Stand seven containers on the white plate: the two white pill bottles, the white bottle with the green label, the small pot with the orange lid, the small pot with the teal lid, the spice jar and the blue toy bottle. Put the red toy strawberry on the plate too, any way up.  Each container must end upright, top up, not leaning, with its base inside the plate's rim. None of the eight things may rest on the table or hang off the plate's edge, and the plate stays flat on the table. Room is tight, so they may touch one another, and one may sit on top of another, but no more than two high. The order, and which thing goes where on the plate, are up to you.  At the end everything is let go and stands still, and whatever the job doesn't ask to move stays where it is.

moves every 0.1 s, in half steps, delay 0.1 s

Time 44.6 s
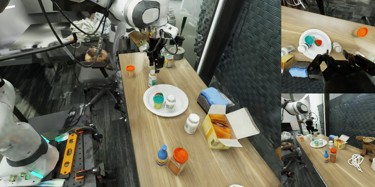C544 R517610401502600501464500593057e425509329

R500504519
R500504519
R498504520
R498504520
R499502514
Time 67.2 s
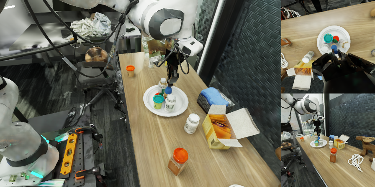C544 R532611374499600499498501600015e429510324

R503514493
R506508494
R507502496
R509500495
R507500496
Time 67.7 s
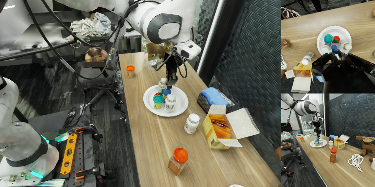C544 R532613373500600499498501600015e429510324

R503500498
hold
hold
R500502500501498502518
R500504500501498502518
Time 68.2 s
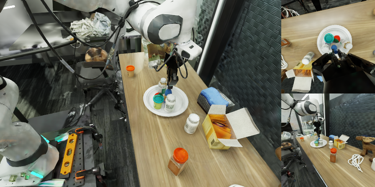C544 R533613373500600500499500600015e429510324

R500504500501498502518
R500504500501498502510
R502486499
R502470496
R511446479501496502500
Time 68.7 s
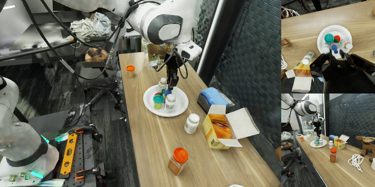C544 R533613373500600500499500600033e429510323

R519428463
R529442440499494503500
R535464427500492504500
R535486427501492506500
R535508427501492506534
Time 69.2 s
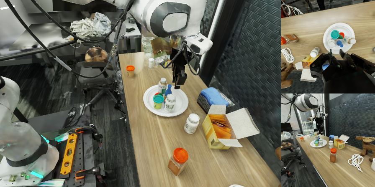C544 R538604363503600499496501600033e427509321

R536522432501492506535
R538528439501492506531
R542536442503492505523
R547536446503494505515
R548534452505494504507
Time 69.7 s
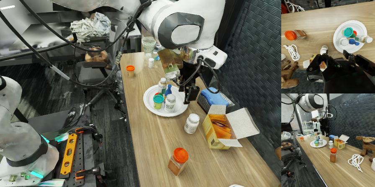C544 R542607347501600498492502600064e429509318

R544528464504496502500
R540524473505496501500
R535520484
R530516489
R528514492
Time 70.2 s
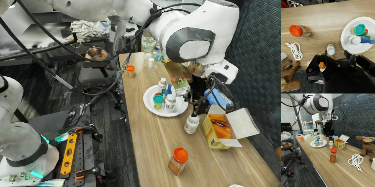C544 R547612338501600498489502599068e433511317

R527512495
R526510501
R526512501
R526512501
R527514498
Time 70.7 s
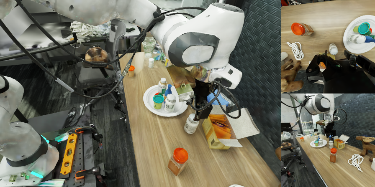C544 R549613335501600498489502599068e435512316

R525512499
R521510504
R520506509
R519506512
R519504512
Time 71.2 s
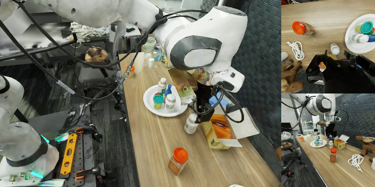C544 R550614333501600498489502599068e436512316

R517506513
R515506510
R510506505
R505502504
R500500500
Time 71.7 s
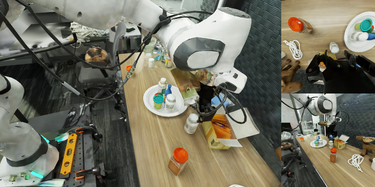C544 R552615334501600500489500599068e438514316

R496496500
R495496499
R493496500
R493498500
R495498499
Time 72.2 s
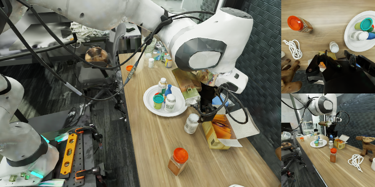C544 R552615334500600500489500599068e438514316

R495498499
R496498500
R496498500
R497498499
R497498499
R497498499
R497498499
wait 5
R498522501
R500540500
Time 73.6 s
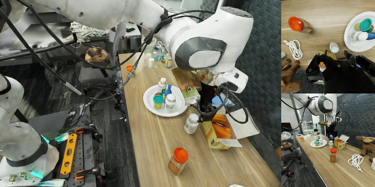C544 R552614334500600500489500599068e438514316

R501550502
R508552502
R513540502
R515528502
R517516501
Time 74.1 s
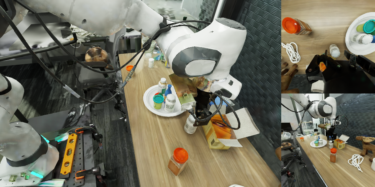C544 R550620334498600500489500599068e439515316

R518510503
R518512503500500496460
R515512502501500497460
R510512501499500498460
R507508500499500498460
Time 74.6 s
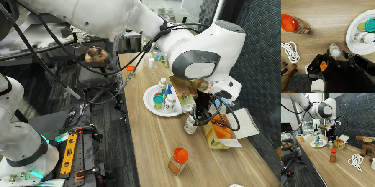C544 R551622334499600500489500599051e440515316

R504502500500500500460
R504498500500500500460
R502480503498500501460
R501462506498500501460
R498434524
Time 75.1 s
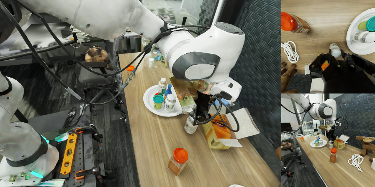C544 R552622335500600500489500599039e440515317

R492412540
R481398570
R473392594
R470396612
R468402617
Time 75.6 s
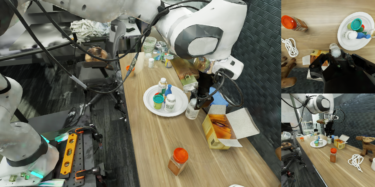C544 R552609346501600501487499599039e438514319

R471422606
R474440593497504502490
R478456576497506502490
R484500552495506503490
R490534530495504503490
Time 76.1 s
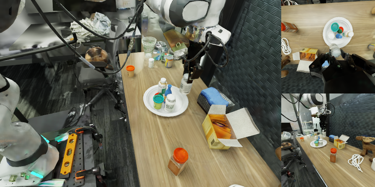C544 R547597368501600502487498599039e435513323

R495556515495504503490
R500558507494504501490
R501552502495504499490
R499540498
R498530497
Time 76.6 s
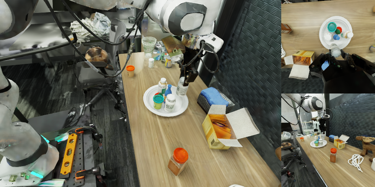C544 R547607372499600502488498599039e438515325

R497524495
R497520495
R497514495
R497512495
R499512494
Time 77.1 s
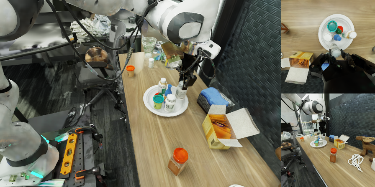C544 R546612372499600502488498599039e439516326

R499514494
R499514494
R499508494
R499504494
R499500494
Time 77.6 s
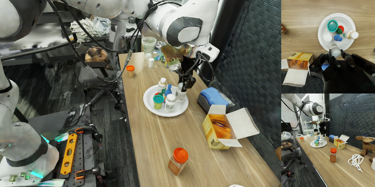C544 R546614372499600502488498599039e440516326

R499498494
R499498494
R499498494
R498496497
R496496498
R496496498
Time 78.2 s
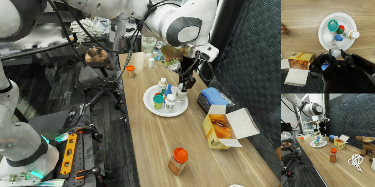C544 R547614371500600500489500599039e440516326

R498496497
R497496495
R498496497
R496496498
R497498499
